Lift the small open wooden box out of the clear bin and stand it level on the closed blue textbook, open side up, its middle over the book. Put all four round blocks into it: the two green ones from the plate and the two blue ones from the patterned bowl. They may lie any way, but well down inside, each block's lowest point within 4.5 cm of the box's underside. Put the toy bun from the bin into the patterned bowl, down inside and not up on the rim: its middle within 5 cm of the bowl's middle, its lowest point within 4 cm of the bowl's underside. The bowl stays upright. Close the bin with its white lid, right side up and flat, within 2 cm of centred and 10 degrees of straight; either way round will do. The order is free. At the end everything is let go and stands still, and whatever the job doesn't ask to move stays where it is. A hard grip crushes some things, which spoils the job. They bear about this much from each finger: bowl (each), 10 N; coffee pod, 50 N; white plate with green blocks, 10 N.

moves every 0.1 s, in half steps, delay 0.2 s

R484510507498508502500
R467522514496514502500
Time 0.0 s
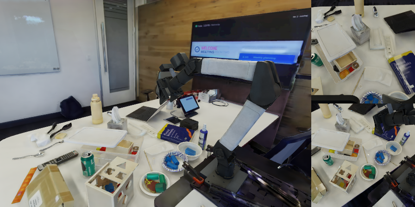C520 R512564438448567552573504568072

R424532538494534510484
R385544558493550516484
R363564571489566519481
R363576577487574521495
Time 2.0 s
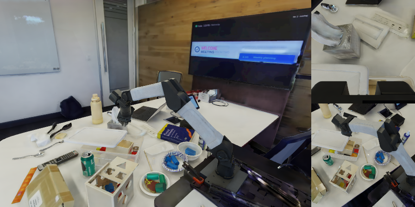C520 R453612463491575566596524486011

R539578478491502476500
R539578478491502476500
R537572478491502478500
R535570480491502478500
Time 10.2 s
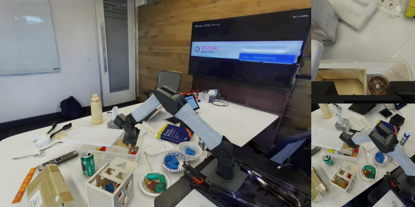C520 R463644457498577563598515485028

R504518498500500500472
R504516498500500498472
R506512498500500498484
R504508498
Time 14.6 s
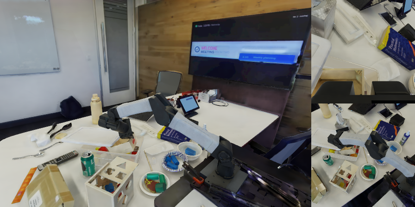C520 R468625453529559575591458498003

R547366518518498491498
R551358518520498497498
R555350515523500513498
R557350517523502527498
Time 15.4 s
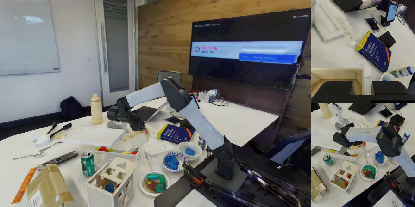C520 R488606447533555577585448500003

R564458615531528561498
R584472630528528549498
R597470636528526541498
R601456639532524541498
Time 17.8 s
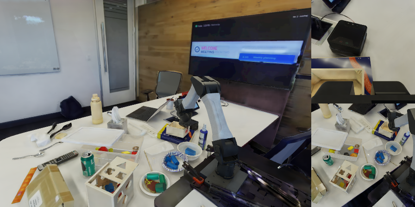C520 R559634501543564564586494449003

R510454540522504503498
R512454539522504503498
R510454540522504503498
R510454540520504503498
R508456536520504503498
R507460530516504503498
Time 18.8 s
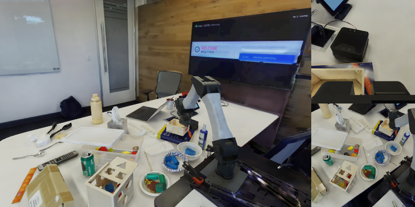C520 R559631505542561568586498448003

R502480506
R502482502
R502486502
R502492500
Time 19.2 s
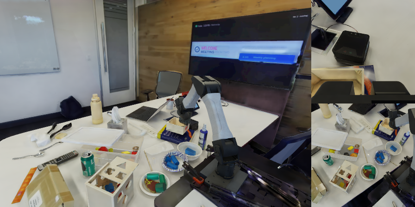C520 R559630506542559569585500448003

hold
R500506496
R500506496
R500506496
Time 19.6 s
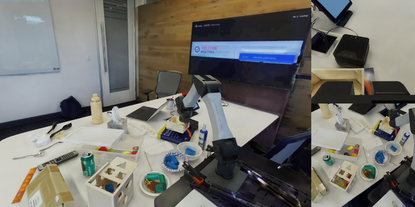C520 R559627507543558570585500447003

R500506496
R500506496
R500506496
R500506496
R500506496
R500520496
R498532496500500500498
R498546496502500500498
R498562496
R500572492
R501586482496500498498
R503582478494500498498
R505572478
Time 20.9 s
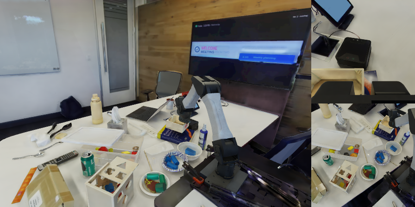C520 R559629509542555572585503447003

R505564480
R503558480
R503558478494500498498
R505558476492500498498
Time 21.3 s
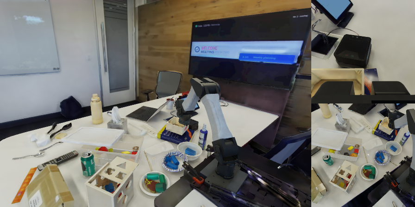C520 R559632509542555572585504447003

R507558476492500496528
R505558474490500496528
R505560472490500496524
R507560470486500497500
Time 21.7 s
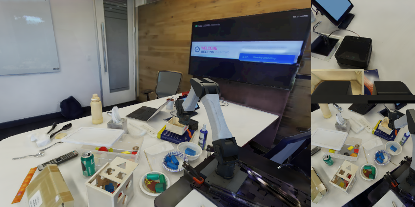C520 R559632510542553573585505447017

R505546472488500497500
R501520486494500498500
hold
R498494502
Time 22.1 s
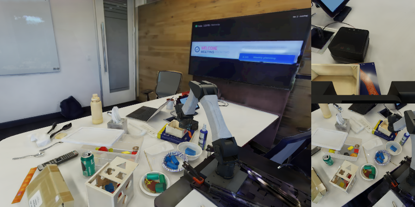C520 R560639506543556571585501447030

R496494502
R496494502
R498494502
R498494502
R498494502
R498494502
R498494502
R500494502
R500494502
R500494502
R500494502
R500496502
R500494502
R499448512508500504500
R495400520516500505500
R491368512516496505500
R488356503516492503500
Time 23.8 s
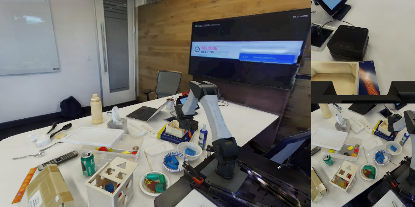C520 R560638506543556570585501447030

R472400461504472496500
R456460418487454489500
R432520381473430479500
R414538374473414477500
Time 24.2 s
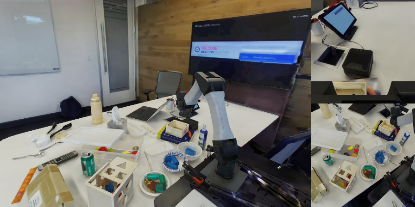C520 R558615506540549578587508451030

R402530377477404477500
R397512387485400481500
R393500395489398482505
R393500393489396484505
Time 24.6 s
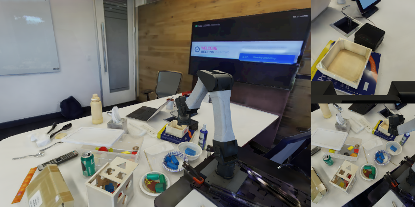C520 R548622483517561577599491486030

R395506387487396485505
R398512377485398483500
R404518366481398481500
R411526356477398477500
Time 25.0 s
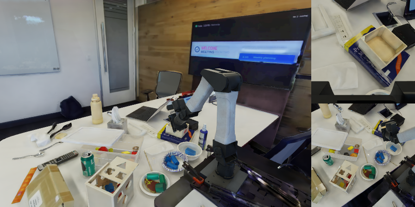C520 R532621465485567573593484534034

R409520358477400477500
R407516360479400477500
R409522356477400475506
R411526358475402475506
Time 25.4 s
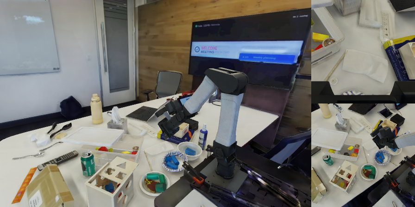C520 R516622446460574554564481574034

R416534370477408477500
R426552373475414477500
R455582400477434475500
R477600427479452477500
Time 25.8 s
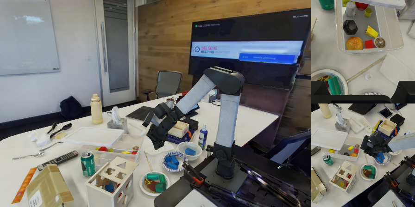C520 R501624426450583524521484597040

R490588462485472485500
R491570484490482492500
R480542497496488502500
R470528505498490508500
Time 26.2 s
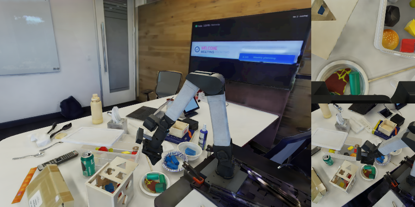C520 R499638414460592505498494600040

R468518508500492510500
R468514508500492510500
R490520496498492506500
R509526486494494502500
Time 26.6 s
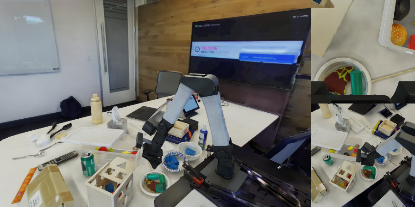C520 R499642414462593503496496600040

R511524485494494500500
R511524485494494500500
R507522488494494500500
R507522488494494500500
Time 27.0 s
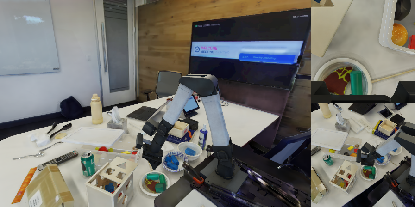C520 R499643414462593503496496600040

R507522488494494500500
R505522488494494500500
R506518490496494502500
R500508494
R494500500
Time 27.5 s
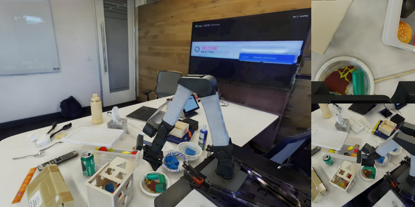C520 R500645412463593500494498600040

R492498504
R494498504
hold
hold
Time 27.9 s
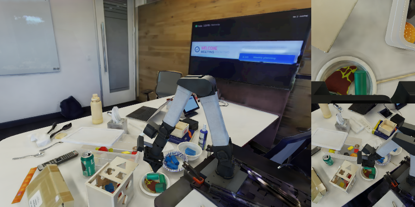C520 R500645412461592499492498600040

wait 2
R502512498498498498500
R502522494496494498500
R500534492496492498500
R496536494496492502500
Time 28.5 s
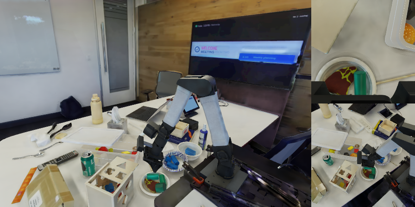C520 R500646412461592498492498600040

R490532498498494504500
R486528503500496506500
R488526505500498506500
R488526507500498506500
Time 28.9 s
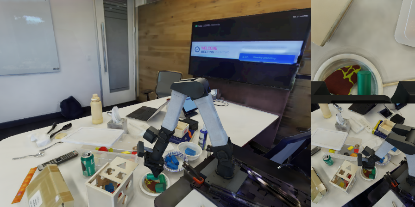C520 R501653410463593495489501599040

R488522507
R490516506
R490512506
R490514506
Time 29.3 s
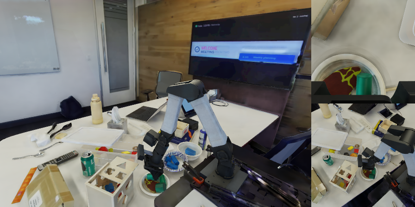C520 R501657410463593493488502599040

R490514506
R490514506
R490514506504500504493
R490514506504500504493
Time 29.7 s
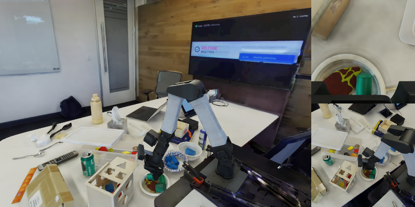C520 R501657410462592493488503599040

R490512508504500504487
R491512512506500504487
R491512514508500502493
R491512512508500502487
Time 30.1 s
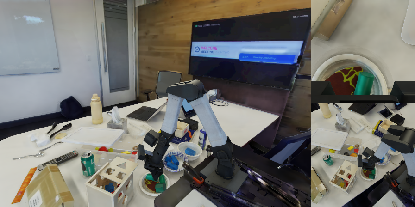C520 R501657409462592491487504599032

R491512514508500502493
R491512514508502502493
R491512514508502502493
R491512514508502502490
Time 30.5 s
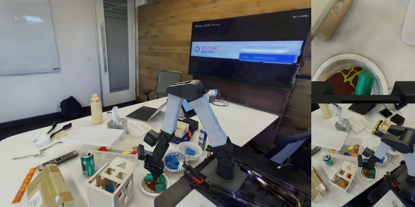C520 R501657409462592491487504599030

R491512516508502502490
R491512516508502502490
R491512514508502502490
R491512514508502504490
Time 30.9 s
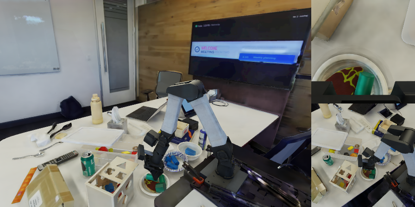C520 R501657409462592491487504599030

R491512514508502502490
R491512514508502502490
R491512516508502502490
R491512516508502502490
R491512514508502502490
R491512514508502502490
R491512514508502502490
R485488517508502506490
R479462517508500510490
R481434513506500510490
R484408509506500510490
R494382506506500510490
R508374500504502508490
R517372523504510506490
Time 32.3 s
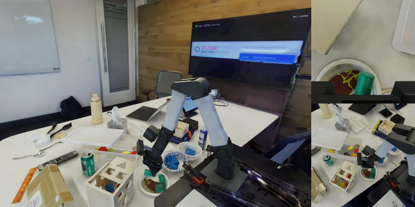C520 R497649411456590494487500599030

R516374549502518508490
R543420598492540500490
R560458633486554497490
R573480655482564497490
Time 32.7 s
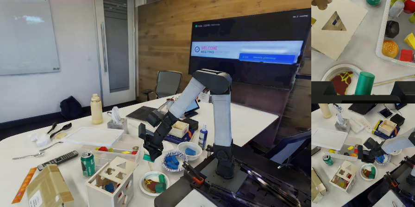C520 R497630417449586501493495600030

R577492653478568497490
R573492647474570501490
R563484649476570505490
R561480651476572507490
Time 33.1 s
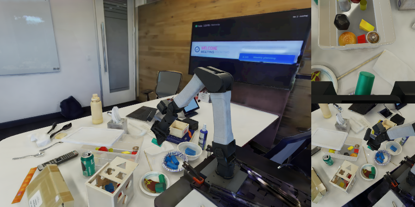C520 R508626444451586514528500596030

R559480651476574507490
R561482647476574507490
R563484643474576507490
R567486641474578507490
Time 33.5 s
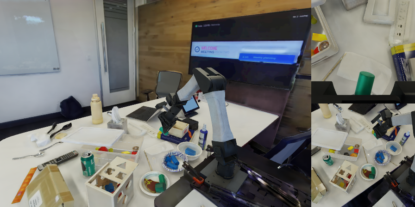C520 R518624473455585527561507579030

R571488639472582505490
R568492621472578505490
R565498603472572503490
R549528560472556501490
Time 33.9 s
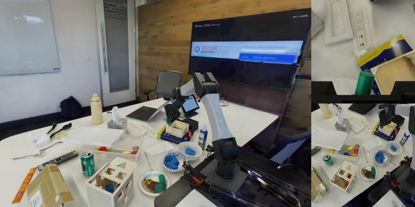C520 R527622502460584537584517552030

R535556526472542497490
R525598479466528494490
R520622455464518492490
R516604457472512493490
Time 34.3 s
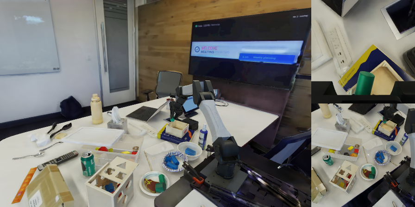C520 R534625517467585541593522528030

R513578469480510493490
R509550482488508495490
R508534490492508496490
R506524494496508496490
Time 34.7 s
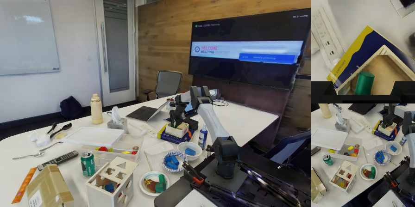C520 R535640512470590531594524523030

R506520496496508496490
R504518498498508496514
R506516498498508496508
R506516498498506496506
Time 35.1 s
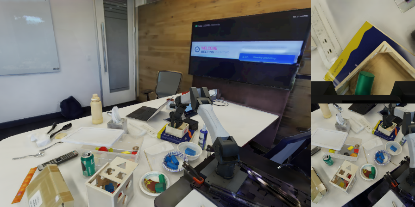C520 R535642512470591530595524522030

R506516496496506496495
R506518494496506496500
R506516494496506496500
R506510496498504496500
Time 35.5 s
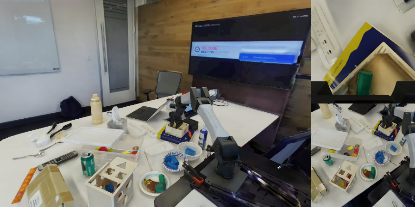C520 R535643512470591531595524521037

R504504498
R502504498
hold
hold
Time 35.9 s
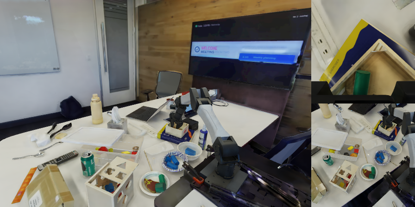C520 R536644511473591530596522519037

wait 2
R498444510508500502500
R497388522516500503500
R497352518520500505500
R497318514522500505500
R490312490522500503500
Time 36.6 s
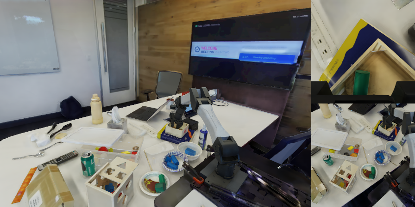C520 R536643511473591531596522519037

R484328467518500501500
R474384411512502495500
R458434378508504492500
R445468350505504488500
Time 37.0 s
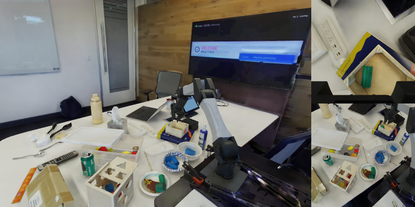C520 R536623508473589537596521519037

R439476359512504489500
R442470371518508491500
R446464380522510491500
R445462387524512493500
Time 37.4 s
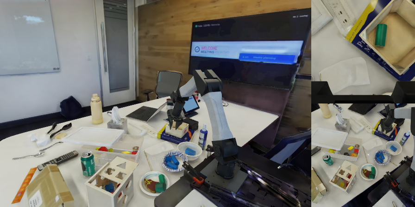C520 R529626477482594529597513519037

R442466381522514493500
R444472373518514493500
R446476368516516493500
R448478364514518495505
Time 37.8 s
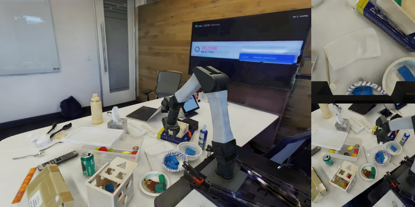C520 R522627451491595531598503520037

R449480358512518493505
R463502358505520488500
R477524359501520482500
R495552396497520480500
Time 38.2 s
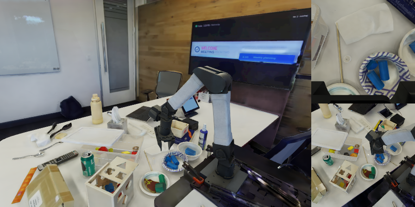C520 R512628425497594535598496520041

R509574430497520478500
R511566469497518484500
R498546496502514492500
R478522509504508502500
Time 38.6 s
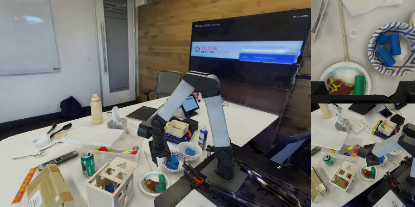C520 R510638408510594533597484516041

R463510514504504510500
R455500516505502514500
R449494516507500514500
R465494512504500510500
